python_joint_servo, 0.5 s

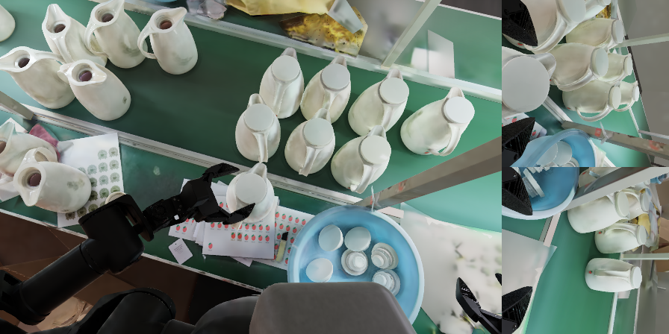R joints 32 -7 -60 -138 -2 44 78, 260 -448 235, 75 31 -59, 36 -93 -4, 92. L joints 50 56 21 -148 42 26 -13, 325 141 239, 57 -68 -47, -77 -64 0, 92. Camera 175 95 1035, 24 7 -97, 26 -97 0
right.servo_j([0.565, -0.121, -1.056, -2.409, -0.030, 0.765, 1.366])
right.gripper.move(0.092)
left.servo_j([0.867, 0.984, 0.366, -2.588, 0.735, 0.457, -0.229])
left.gripper.move(0.092)

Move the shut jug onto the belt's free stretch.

left.servo_j([0.816, 1.005, 0.274, -2.564, 0.713, 0.442, -0.194])
